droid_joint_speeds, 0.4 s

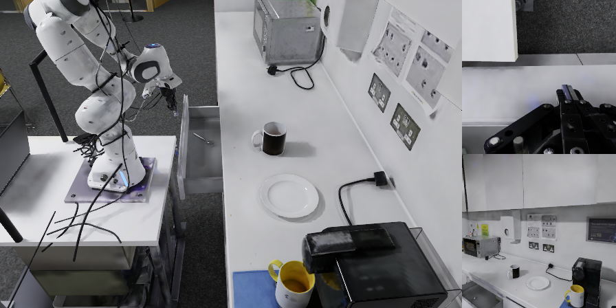R joints -17 -28 100 -156 47 156 38, 158 363 -69, 16 -1 -99, -3 100 -2, 0. Camera 409 -950 819, 1 75 -66, 100 -1 0

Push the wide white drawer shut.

[-0.40, -0.12, 0.24, 0.10, 0.04, 0.16, -0.16, 1.00]
